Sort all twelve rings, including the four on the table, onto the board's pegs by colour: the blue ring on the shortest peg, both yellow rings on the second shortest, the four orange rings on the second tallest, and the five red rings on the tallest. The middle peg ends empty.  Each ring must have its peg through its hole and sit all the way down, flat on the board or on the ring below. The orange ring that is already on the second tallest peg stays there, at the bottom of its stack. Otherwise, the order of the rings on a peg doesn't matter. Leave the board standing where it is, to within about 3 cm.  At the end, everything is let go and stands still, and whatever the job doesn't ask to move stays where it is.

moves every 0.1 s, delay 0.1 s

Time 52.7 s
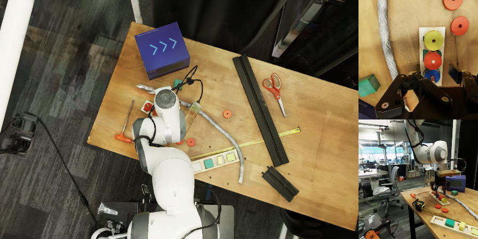C580 R495833309503600499448500415055e500698216

R504500499501499503500
R501502501502499503500
R500505502502499503500
R500506503501499503500
R500505504501498503500
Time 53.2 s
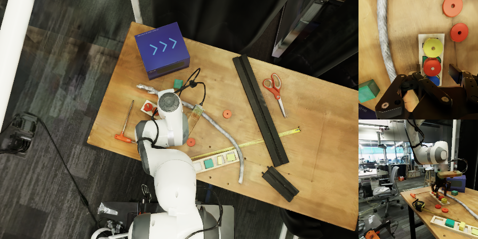C580 R497835307503600499447501415055e501697215

R500504506501498503500
R499503507501498503500
R499502507501499503500
R499502507501499503500
R499502507501499503500
R499502507501499503500
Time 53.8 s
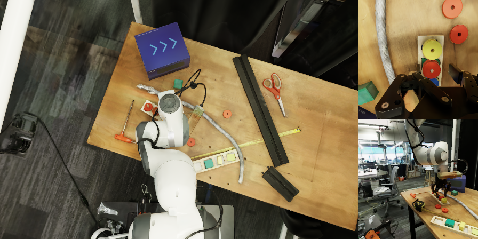C580 R497835307503600499448501415055e501697215

R498502507501499503500
R498502506
R497502505
R497501504
R497500504
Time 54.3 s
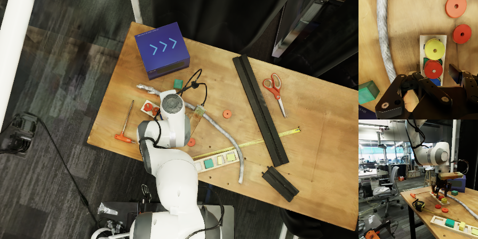C580 R497836308500600500449500414055e501698216

R498499503
hold
hold
hold
hold
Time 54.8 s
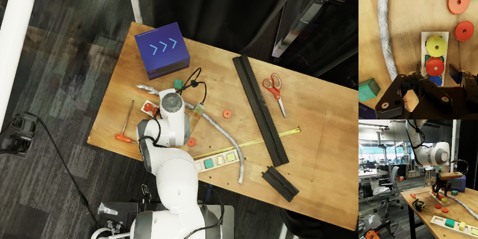C580 R497836309500600500449500414055e502698216

hold
hold
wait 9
R500500500500500500465
R500500501500500500465
R500500501500500500468
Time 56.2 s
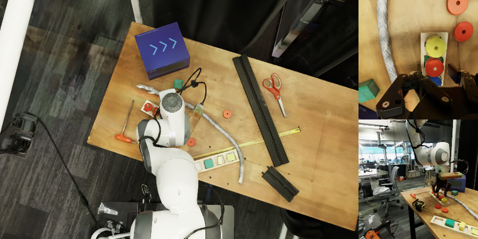C580 R497836309500600500449500414047e502698216

R500500501500500500478
R500493499500500500485
R500487497500500500485
R501480496500500500485
R501475495
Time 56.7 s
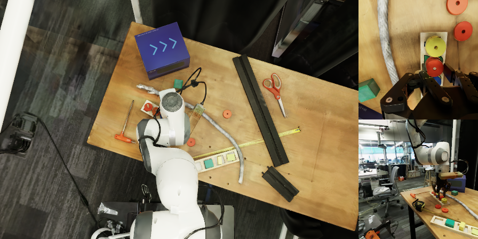C580 R497835309500600500449500414035e501698216

R495468499
R488463504
R476469511
R467477517
R472488514
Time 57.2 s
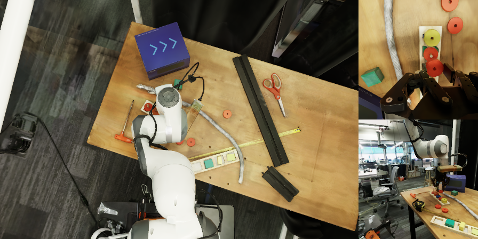C580 R492824312500600500449500414035e500695212

R469496517
R468501520
R467504523
R475505519
R479505518
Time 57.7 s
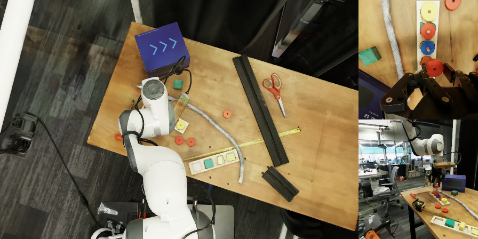C580 R479822317498600500450499414035e497697215

R483505517
R485504516
R486504515
R489504513
R492504511500501497490
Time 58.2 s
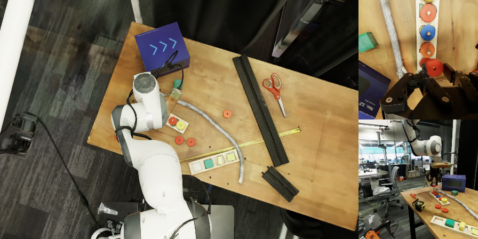C580 R473822321497600500449498414035e496699219

R495506509500501497490
R497508508500500497490
R497510508501500497490
R497511507501500497490
R498509507501500497490
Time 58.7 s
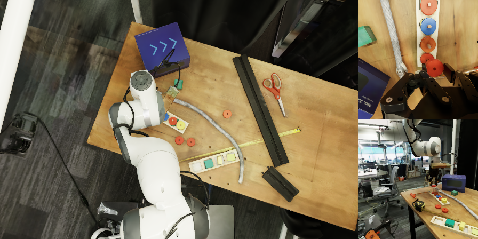C580 R470823322497600499449497414035e495701221

R500507506501500497490
R501505506501501497490
R502503506501501497490
R502503505502500496490
R502503504501500496490
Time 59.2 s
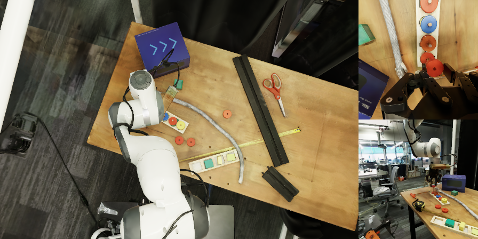C580 R470824323498600499449498414035e495702222

R501503503501500497490
R501503503
R502502503
R502501502
hold
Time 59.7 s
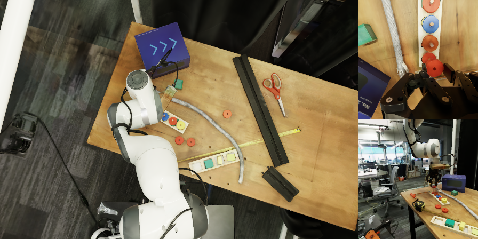C580 R470825324500600499449499414035e494703222

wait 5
R500501500
hold
hold
hold
R500502499
R500502499
R500503499
R500502499
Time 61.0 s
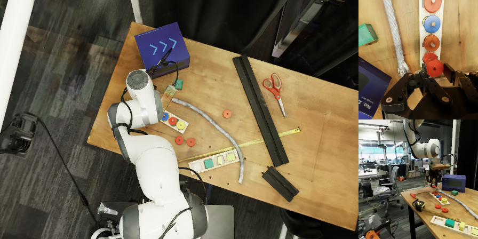C580 R470826324500600500449500414035e494703223

hold
R500501499
hold
R501501499
hold
R501502499
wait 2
R500502499
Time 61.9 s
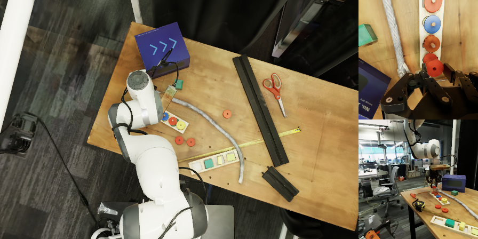C580 R470826324500600500449500414035e494703223

R500503499
R500505499
R500506499
R500508499
R500509499
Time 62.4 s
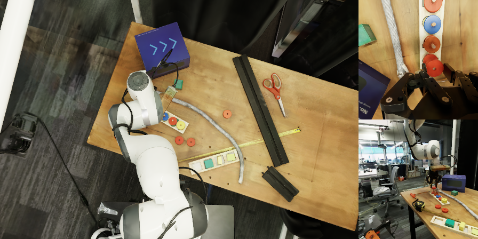C580 R470828324500600500449500414035e494703223

R500508499
R500508499
R500508499
R500507499
R500508499
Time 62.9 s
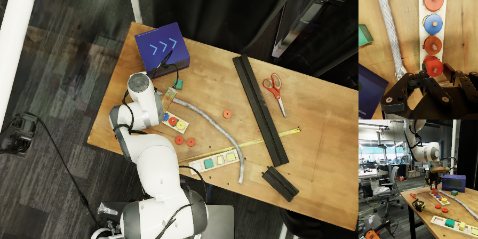C580 R470831323500600500449500414035e494704225

R500508499
R500507500
R500507499
R500508499
R500507499
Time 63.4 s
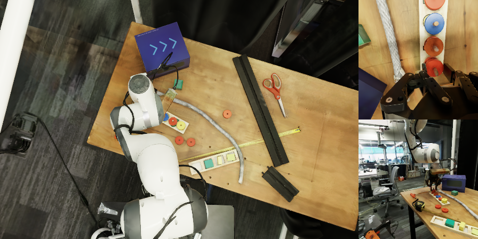C580 R470834323500600500449500414035e494705226

R500506499
R500504500
hold
hold
hold
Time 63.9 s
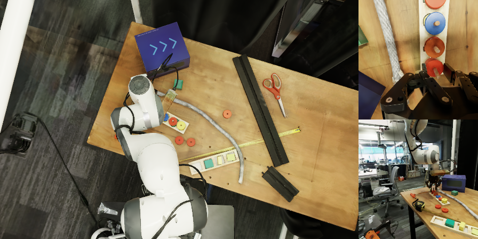C580 R470836323500600500449500414035e494706226

hold
R500499500500501500520
R500499500500500500520
R504494498500500500520
R507489496500500500511
R518487490
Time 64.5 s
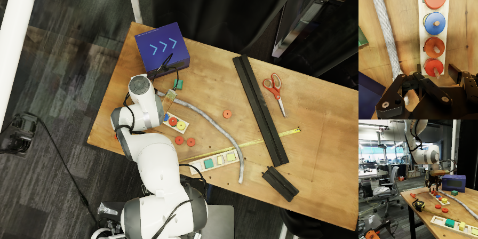C580 R471836323500600500449500414055e495706226

R529486483
R539488475500498501500
R544490470500497501500
R538492472500497501500
R535492471500497502500
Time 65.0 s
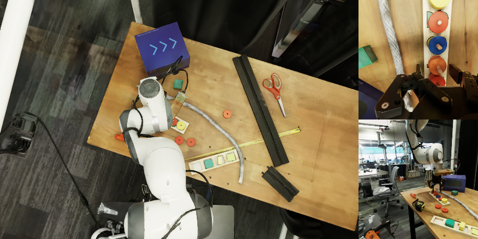C580 R483834318502600500449501414055e498702222

R531492472500497502500
R529492474500498502500
R519492479
R514496482500498503500
R510499485500498503500
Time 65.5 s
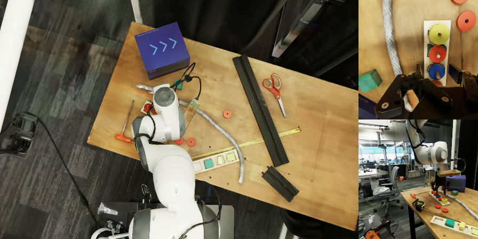C580 R494834312503600500450501414055e501699218

R510502486500498503500
R510502487500499503500
R506499490500499503500
R503500493500499503500
R500501495500499503500
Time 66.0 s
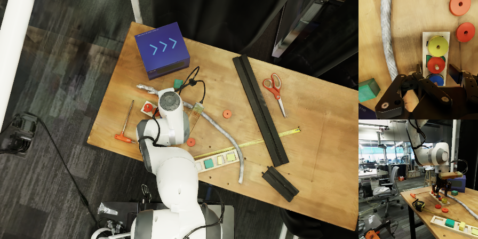C580 R497836309503600500450501413055e502699217

R499503495500499503500
R499505496500499503500
R499507497500499503500
R499505498500499503500
R499504499500499503500
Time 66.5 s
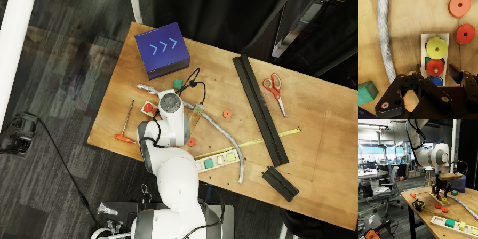C580 R497838308502600500450501413055e502699217

R499502499
hold
hold
hold
R499500500500499502464
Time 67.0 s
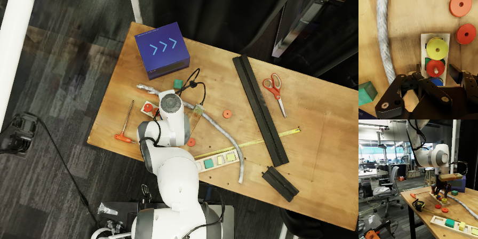C580 R497838308502600500451500413055e502699217

R500500500500499502464
R499500500500499501468
R498500500500500501478
R498494499500500500485
R498488498500500500485
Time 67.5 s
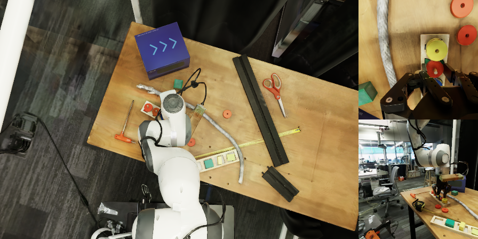C580 R498838308500600500451500413035e503699217

R499480497500500500485
R499473495
R500467494
R500465492
R491463496
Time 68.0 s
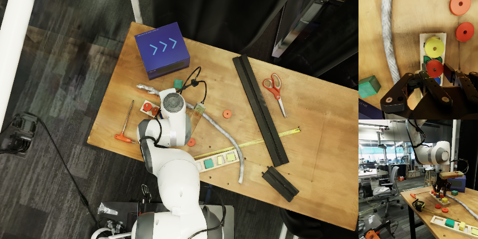C580 R497832310499600502451501413035e502697215

R482463501
R471471509
R464479516
R472487513498502499490
R470493516497502499490
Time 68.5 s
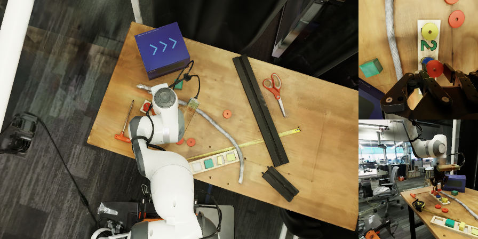C580 R489824312499600502453501412035e500695212

R471497519497502498490
R470499521497502498490
R476500518497502498490
R480500517497502497490
R485500515497502497490
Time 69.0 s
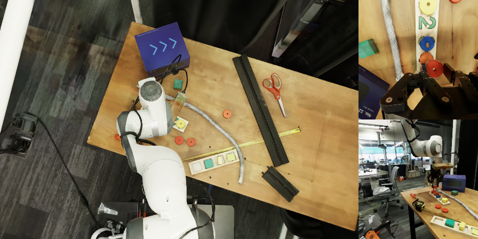C580 R478823317497600502453500412035e497697215

R487499514498502496490
R489499513498502496490
R491499511498501496490
R495498509498501496490
R497501508498501496490
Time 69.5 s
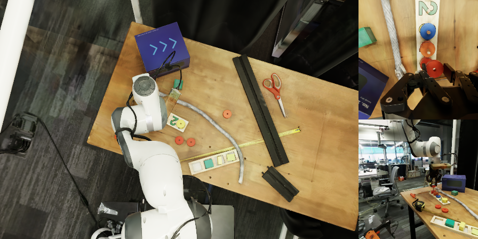C580 R472823321496600502453500412035e496699219

R498503507498501495490
R498506506498501495490
R499506506498502495490
R500504505498502495490
R502501505498502496490
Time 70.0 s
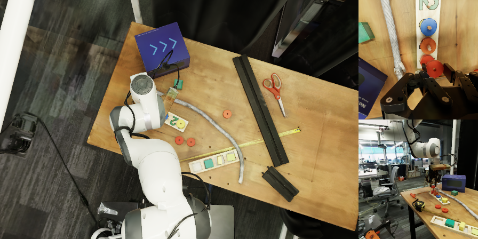C580 R470825322496600501452499412035e496701220

R503499505499501496490
R503498504499501495490
R503498504499501495490
R503499503498501496490
R502500502
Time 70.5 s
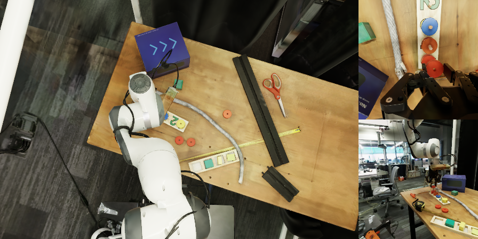C580 R470825322499600500452500412035e496701221

R502500502
R502501501
hold
hold
hold
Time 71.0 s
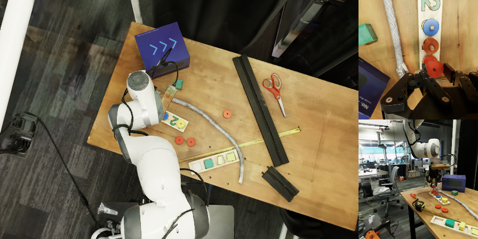C580 R471825323500600499451500413035e495702222

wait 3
R499499500
hold
R499500500
R499500501
hold
R499500502
R499500502
R498501502
R498501502
R499502501
R499503501
R500503501
R500503501
R500503501
R500502501
R500502501
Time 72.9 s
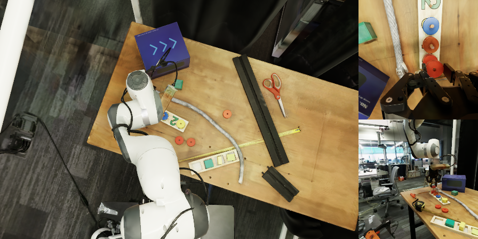C580 R470826323500600499451499413035e495703222

hold
hold
R500501501
hold
R500502500
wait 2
R500502500
R500503500
R500506500
R500509500
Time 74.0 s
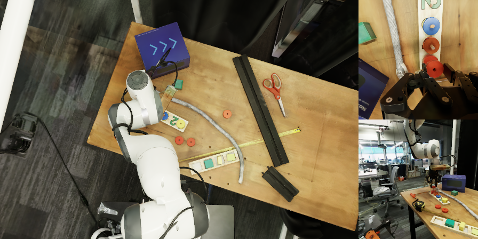C580 R470827323500600499451499413035e495703223

R500510500
R500511500
R500510500
R500510500
R501510499
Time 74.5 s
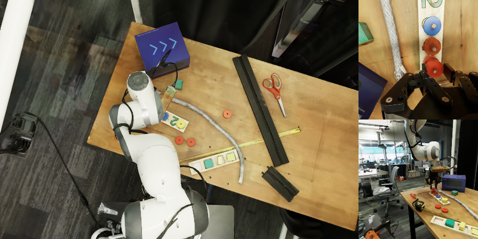C580 R470830323500600498451499413035e495705225

R500508499
R500507499
R500506498
R500504499
R500503499
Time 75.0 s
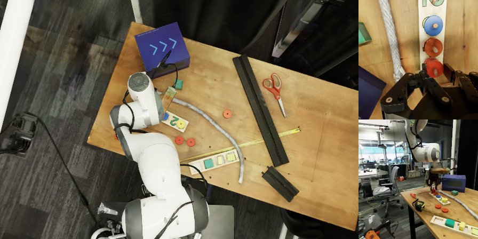C580 R470833323500600498451499413035e495705226

R500502499
R500501499
hold
R500501498
R501501497
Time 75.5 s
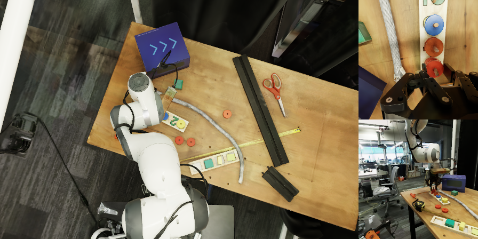C580 R470833324500600499451499413035e495706226

R501500497
R501499497
R501499497
R501498497
R501498497
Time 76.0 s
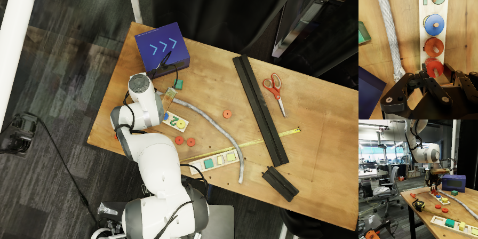C580 R470834323500600500451500413035e495706226

R501498497
R501499498
hold
hold
hold
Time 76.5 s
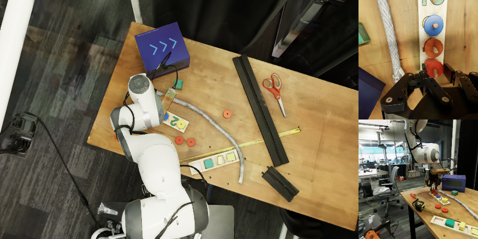C580 R470833323500600499451500413035e495705225

hold
R500498500500500500520
R500498500500500500520
R504493499500500500520
R507488497500500500511
R518488490
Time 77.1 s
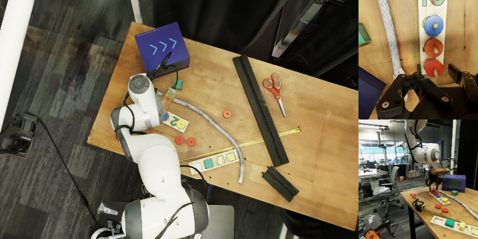C580 R471832323500600500451500413055e496704224

R528489484
R537493478499498501500
R542495475
R535497478500497502500
R533498479501498503500
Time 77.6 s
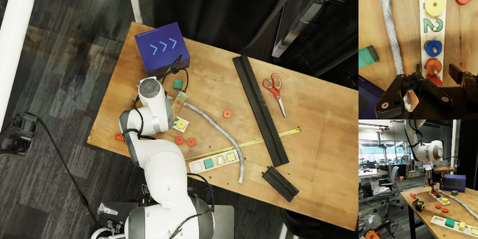C580 R485830317503600499451500413055e499700219

R532498479501498503500
R529498481501498503500
R531498480501498503500
R529497482501498503500
R526497483501498504500
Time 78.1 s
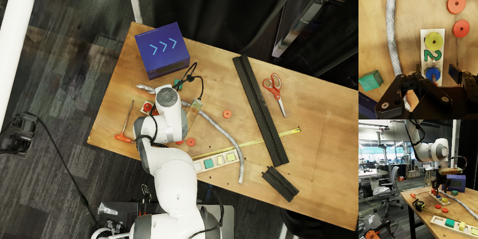C580 R498830309503600499452501412055e502697214

R516497489501498504500
R511501492501498503500
R508505495501498503500
R507507496501498503500
R507507497501498503500
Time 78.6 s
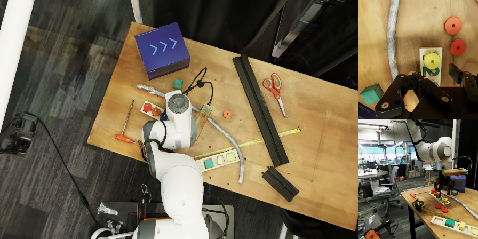C580 R505831305503600499452500412055e503695211

R504505499501498503500
R501505502502498503500
R498507504502498503500
R497509504501498503500
R497511505501498503500
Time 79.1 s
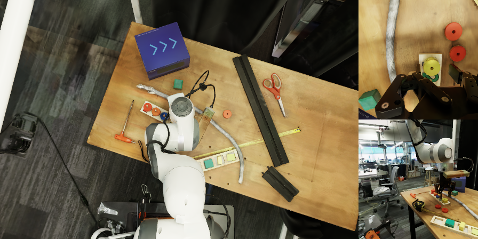C580 R507833303502600499453500412055e504695211

R498512506501498503500
R498511507501499503500
R498509507501499503500
R498507507501499503500
R497505508501498503500
